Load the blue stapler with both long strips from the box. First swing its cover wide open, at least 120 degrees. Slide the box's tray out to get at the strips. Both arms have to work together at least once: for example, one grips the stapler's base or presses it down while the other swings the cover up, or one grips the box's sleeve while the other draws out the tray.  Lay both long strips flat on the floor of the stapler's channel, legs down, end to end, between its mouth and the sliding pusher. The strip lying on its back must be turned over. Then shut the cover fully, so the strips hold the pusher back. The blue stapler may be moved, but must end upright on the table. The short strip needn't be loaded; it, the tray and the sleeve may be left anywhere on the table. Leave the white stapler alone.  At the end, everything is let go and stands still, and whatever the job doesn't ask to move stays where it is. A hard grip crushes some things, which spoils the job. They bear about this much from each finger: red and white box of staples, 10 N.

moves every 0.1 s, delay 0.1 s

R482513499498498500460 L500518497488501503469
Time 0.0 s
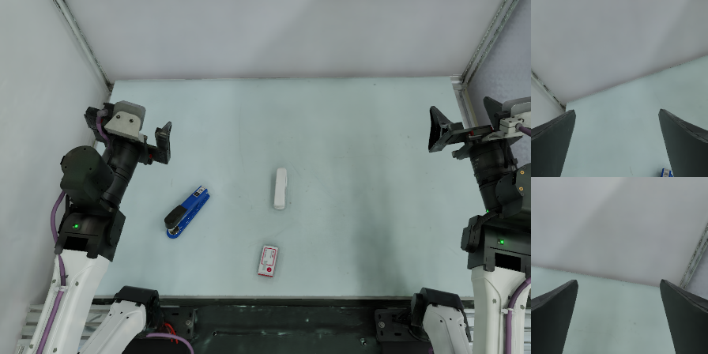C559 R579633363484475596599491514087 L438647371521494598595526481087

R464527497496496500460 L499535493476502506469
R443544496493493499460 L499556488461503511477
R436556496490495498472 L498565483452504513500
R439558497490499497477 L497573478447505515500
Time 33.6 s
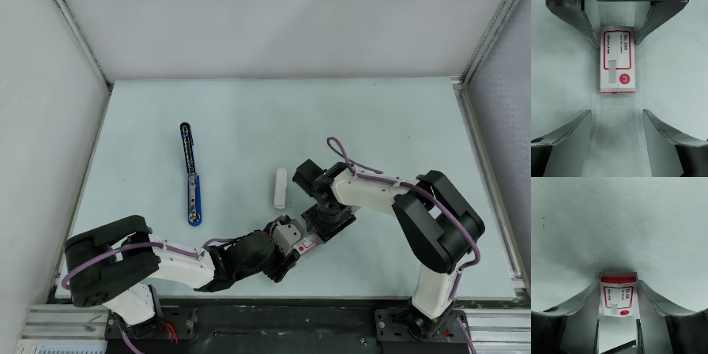C559 R524738346505600506559502419038 L507735333567556548558501419053

L506491505502499496500
L505493504501499497500
L504494503
L503496502
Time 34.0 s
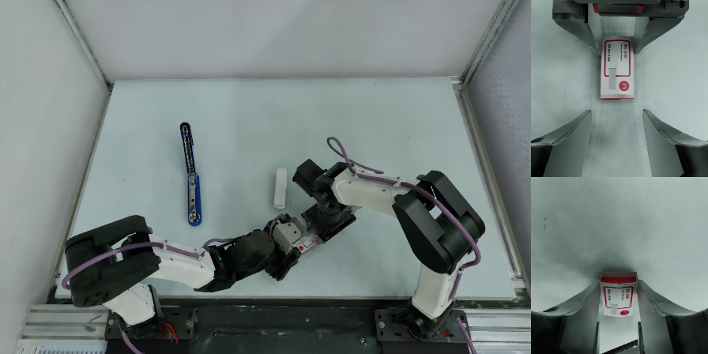C559 R524738346505600506558502419038 L508734333568553550559500419053

L502497502
L501498502
hold
hold
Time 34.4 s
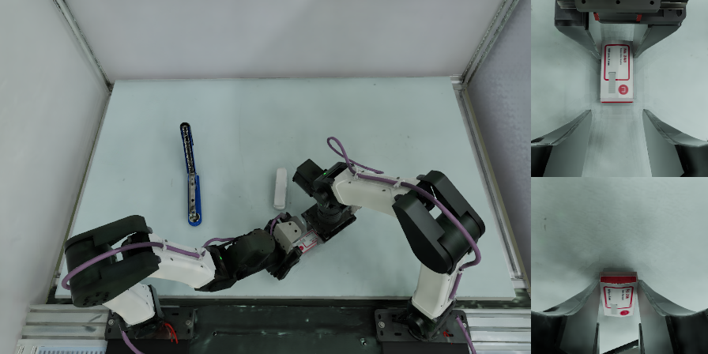C559 R524738346505600506558502419038 L509733334569552550559500419053

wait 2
L502504502
L505508504
L507512506500501500496
L507514506
L505509505
L504503504
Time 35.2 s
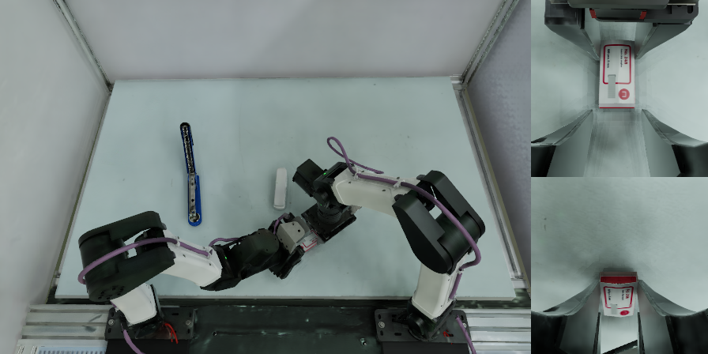C559 R524738346505600506558502419038 L510736335568553550559500419050

L503498502
L502499502
hold
hold
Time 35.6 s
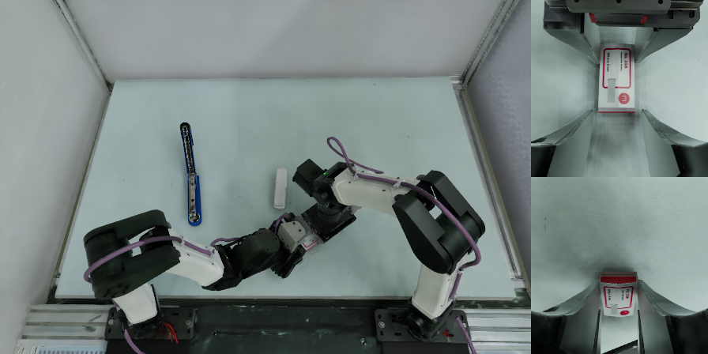C559 R524738346505600506558502419038 L511736336569552550559500419050

hold
hold
hold
hold
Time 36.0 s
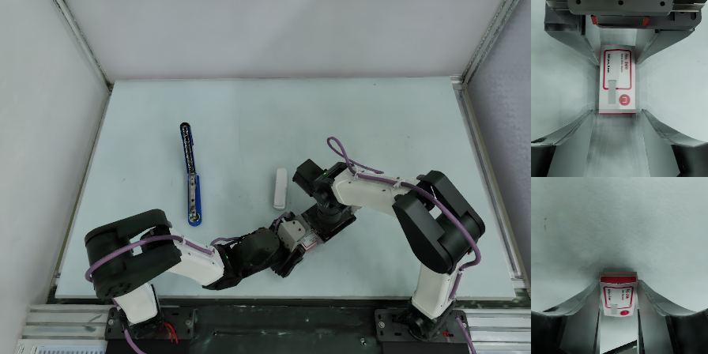C559 R524738346505600506558502419038 L511736336569552550559499419050

hold
hold
L498500500
L498500499
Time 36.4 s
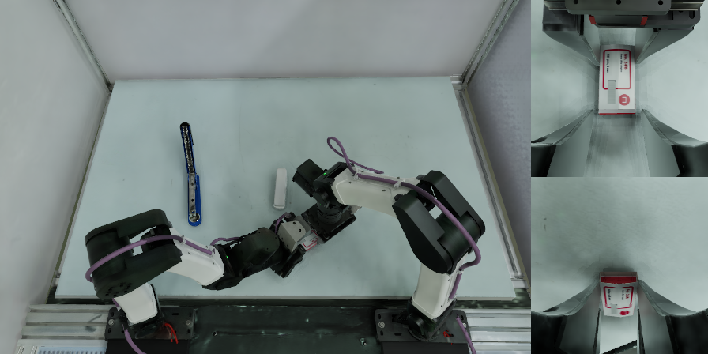C559 R524738346505600506558502419038 L511736336569552550558500419050

L498500499500500501495
L498500499500500500495
L498500499500500500495
L498500498500500500495
L498500499500500500495
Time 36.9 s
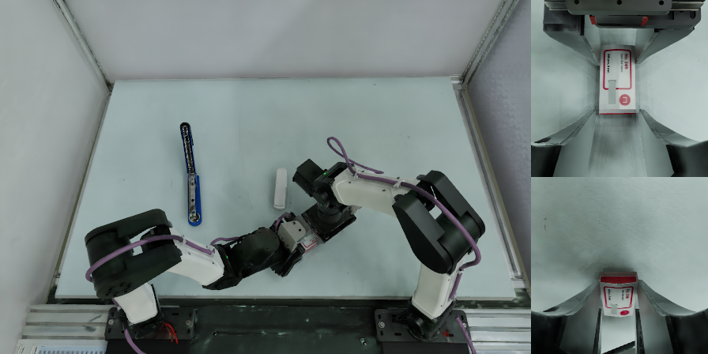C559 R524738346505600506558502419038 L511736336569552550558500419044

L498500499500500500495
L498500498500500500495
L498500498500500500495
L498500499500500500495
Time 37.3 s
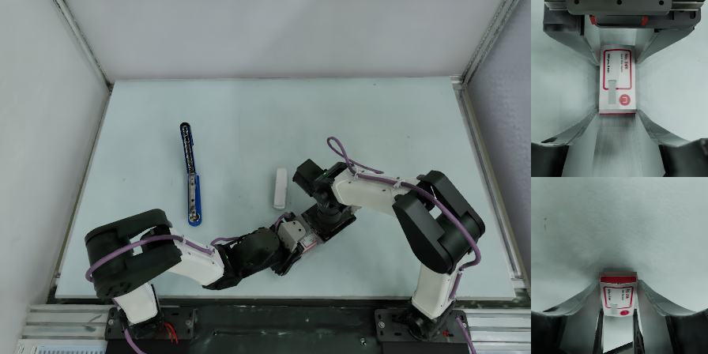C559 R524738346505600507558502419038 L511736336569552550558500419037

L498500498500501500495
L498500498500501500495
L498500498
L499500499
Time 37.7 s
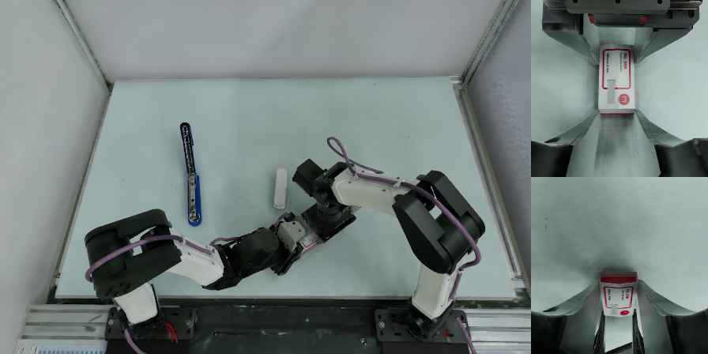C559 R524738346505600507558502419038 L511736336570552550558500419035

R502500502 L499500499500500501508
R504500503 L498501499
R508500506 L496501497
R512500508 L494501496
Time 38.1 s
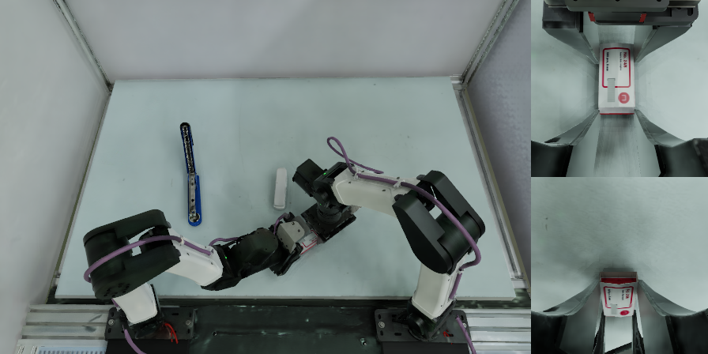C559 R524738346505600507558503419038 L511736336570552550558500419035

R517500512 L492501494
R520500513 L491501494
R521500512 L491502493
R520500511 L490502493
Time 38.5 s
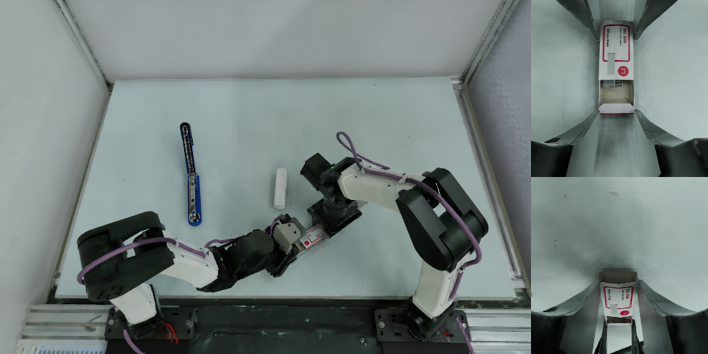C559 R528738350505600507557502418039 L508736334570552550558500418035

R518500509 L492502494
R515500507 L493502494
R511500504 L496502496
R508500502 L497502496
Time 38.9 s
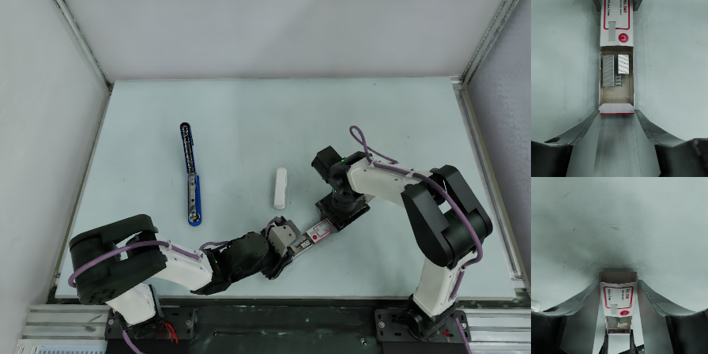C559 R533738353506600507557502418039 L506736333570552549558500418035

R505500501 L499501498
R504500500 L499501498
R503500500 L499501499
R502500500 L499502499
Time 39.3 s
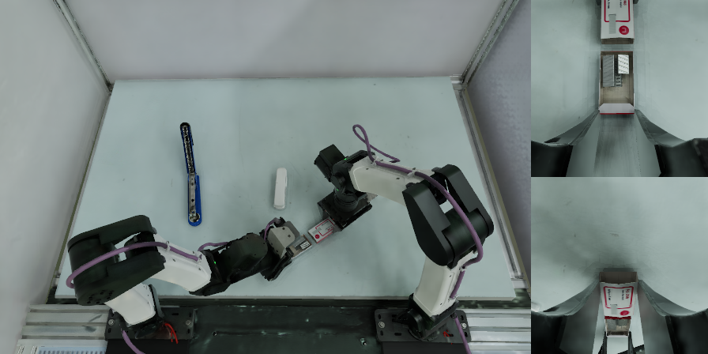C559 R534738353506600506559502419039 L505736332570552549557500418035

R502500500 L499502499
R502500500 L499502499
L499502500
L499502500
